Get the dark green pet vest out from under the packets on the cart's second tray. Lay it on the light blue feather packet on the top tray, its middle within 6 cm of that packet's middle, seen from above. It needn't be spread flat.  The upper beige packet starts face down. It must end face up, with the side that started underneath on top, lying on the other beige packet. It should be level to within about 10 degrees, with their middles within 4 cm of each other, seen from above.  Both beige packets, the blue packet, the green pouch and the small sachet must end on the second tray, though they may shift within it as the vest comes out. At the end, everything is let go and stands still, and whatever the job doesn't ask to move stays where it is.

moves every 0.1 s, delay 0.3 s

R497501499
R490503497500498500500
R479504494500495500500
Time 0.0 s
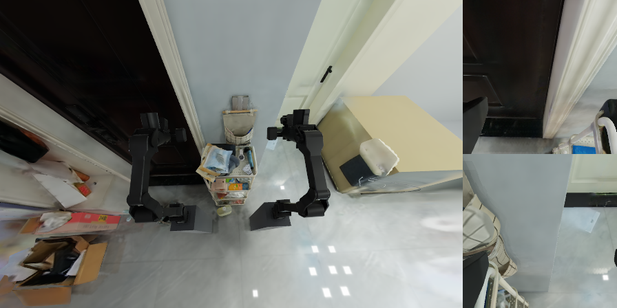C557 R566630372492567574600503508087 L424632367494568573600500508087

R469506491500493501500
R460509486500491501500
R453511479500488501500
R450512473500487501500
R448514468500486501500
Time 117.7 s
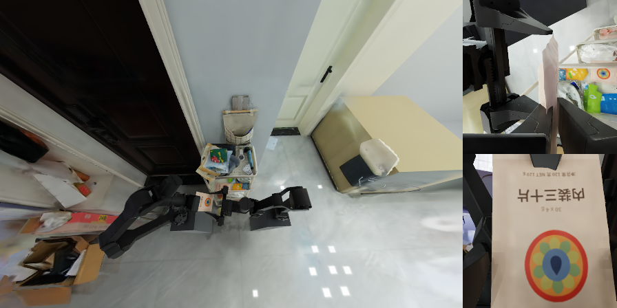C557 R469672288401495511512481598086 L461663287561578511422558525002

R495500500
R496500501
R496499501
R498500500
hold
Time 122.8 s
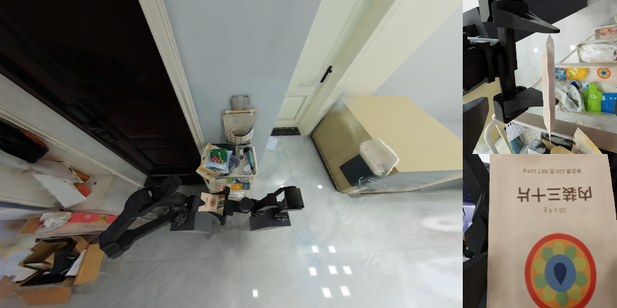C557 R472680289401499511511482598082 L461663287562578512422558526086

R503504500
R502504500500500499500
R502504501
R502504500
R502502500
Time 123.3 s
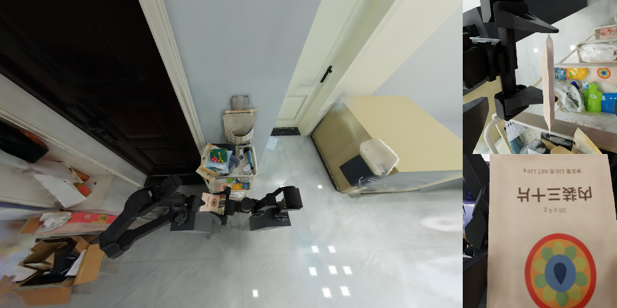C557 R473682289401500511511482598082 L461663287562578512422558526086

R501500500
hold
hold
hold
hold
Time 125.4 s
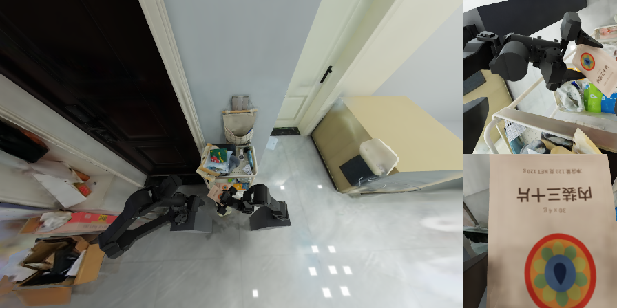C557 R481735311431557544552498585082 L461663287562578512422558526086

hold
hold
hold
hold
hold
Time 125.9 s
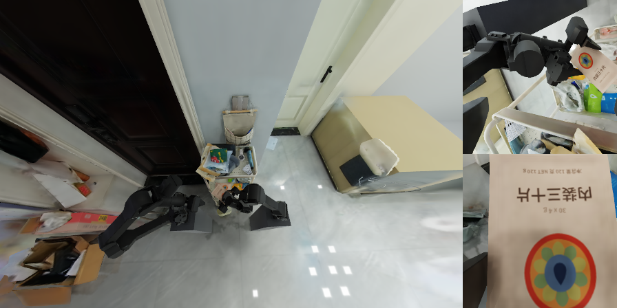C557 R485742314439563548560497580082 L461663287562578512422558526086

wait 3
R497503510498505501500
R492514535494516505500
R488526565490529511500
R493533583488535515500
R503534580490533515500
R506524555494523510500
R503511523497510504500
R500502505
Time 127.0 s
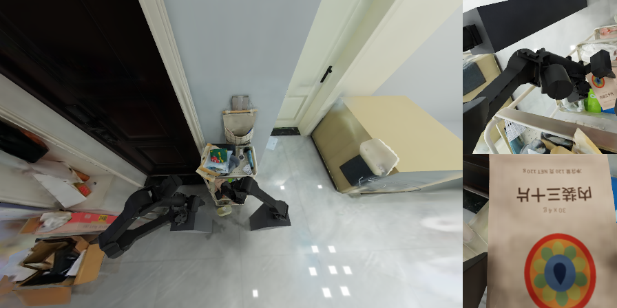C557 R482753340451563561585516551082 L461663287562578512422558526086

hold
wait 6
R498506499495503498500
R498513499491506495500
R496509499492505497500
R499509499492506495500
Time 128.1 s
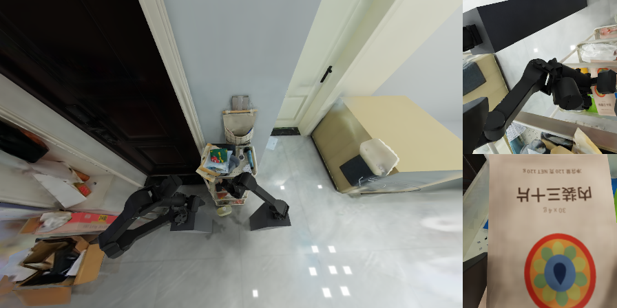C557 R484758350457563565590523537082 L461663287562578512422558526086

R498509499491507494500
R499507497489509493500
R502506496489510492500
R501505497494506495500
R499506497
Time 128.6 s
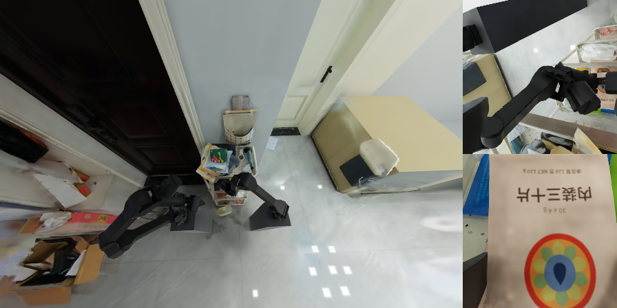C557 R483764349472577558596518523082 L461663287562578512422558526086

R500507497
R501508496
R501507498
R500507500
R499504500
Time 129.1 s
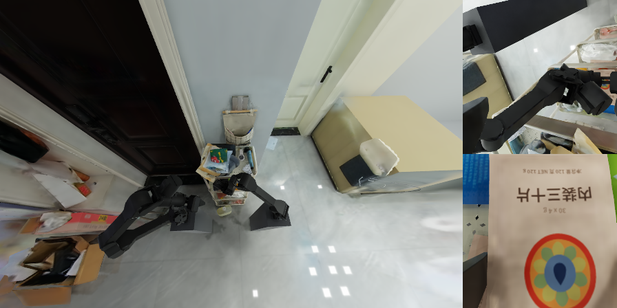C557 R484767347480582553598514515082 L461663287562578512422558526086

R500502499
R499502501
R498502503
R497502505
R497501503
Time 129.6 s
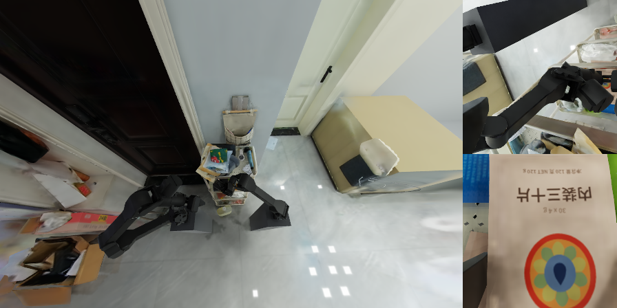C557 R483768347480581555598514515082 L461663287562578512422558526086

R497502503
R497502503
R498502503
R499502503
R499502503
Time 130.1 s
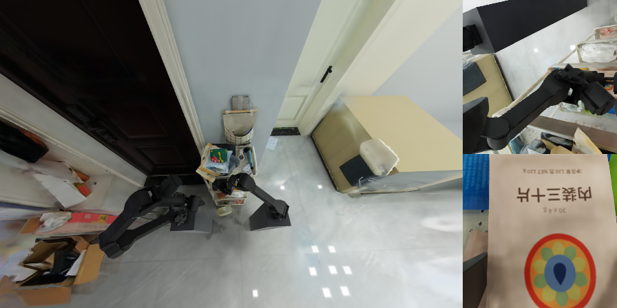C557 R482768349480581555598514515082 L461663287562578512422558526086

R498501503
R498501504
R500502503
R501499500
R501494499
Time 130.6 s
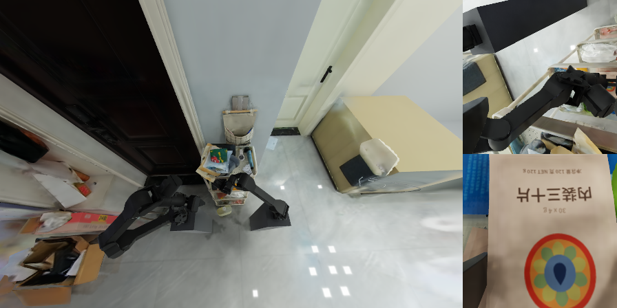C557 R480768350480582554598514515082 L461663287562578512422558526086

R502496499
R500498499
R500500500
hold
hold
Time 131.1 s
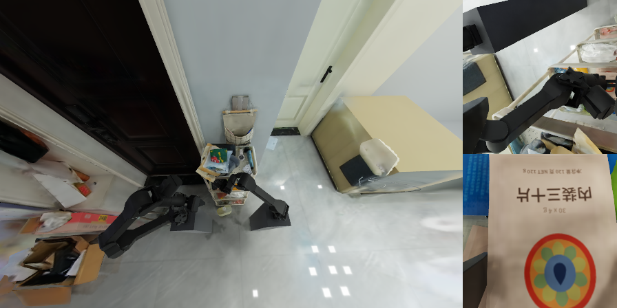C557 R481767350480582554598514515082 L461663287562578512422558526086

hold
R500500498
R500500497
R501501496499500499500
R501501495
R500500496499499499500
R499499496
R500500497
R500501498
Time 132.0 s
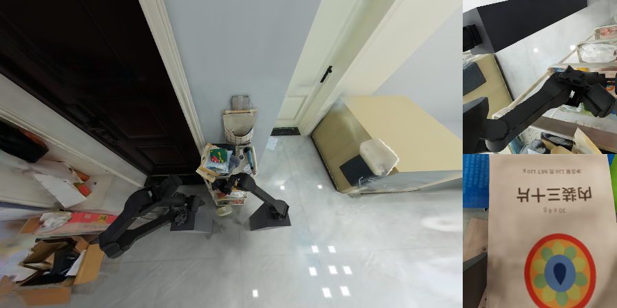C557 R481767348481583553598513515082 L461663287562578512422558526086

R500502499
R500503498
R500503498
R500502499
hold
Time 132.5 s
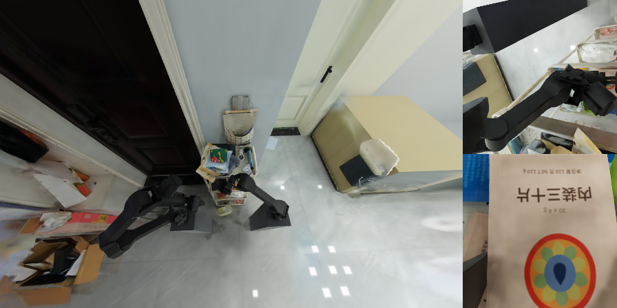C557 R481768347481583552598513516082 L461663287562578512422558526086

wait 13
R499500499499499500514
hold
hold
hold
hold
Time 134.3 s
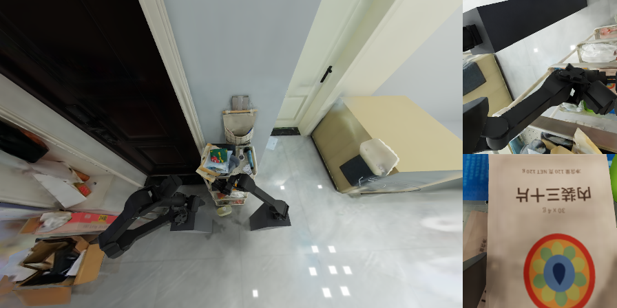C557 R481768347481583553598513515085 L461663287562578512422558526086

hold
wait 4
R500496499
R502493497
R503491496
R502490496
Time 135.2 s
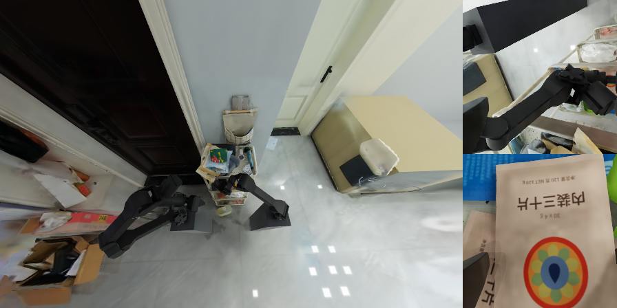C557 R481768347481583552598513516086 L461663287562578512422558526086

R504490497
R509490496501499501500
R508492497
R508492497502498502500
R507490497502498502500
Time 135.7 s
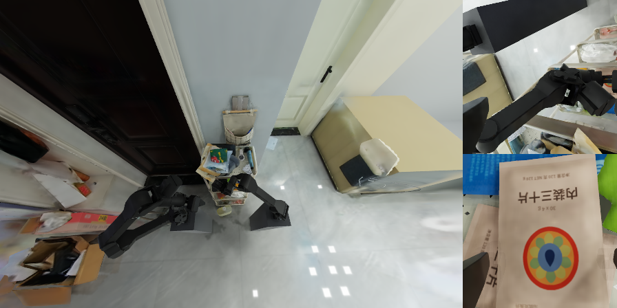C557 R483764344480584551598513516086 L461663287562578512422558526086

R508491497
R509495498501499501500
R512498498
R513498498501498501500
R513498498
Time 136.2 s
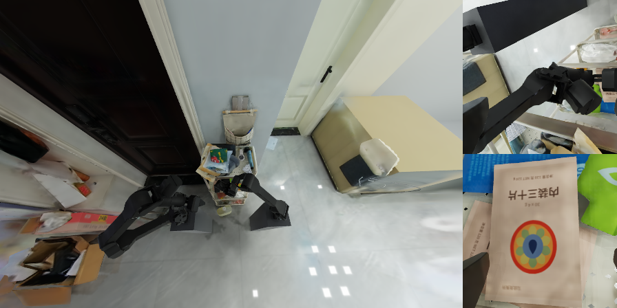C557 R487761342477582552597515519086 L461663287562578512422558526086

R512498499501499501500
R511498499
R510498499501499501500
R508499499
R508499498501499501500
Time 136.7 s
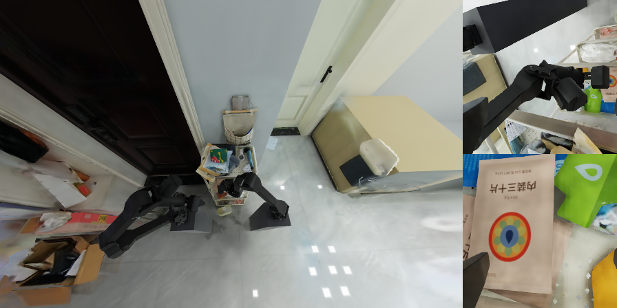C557 R493760341475582552596516522086 L461663287562578512422558526086

R507499500
R507499499
R506499499501499501500
R505499499
R503498500
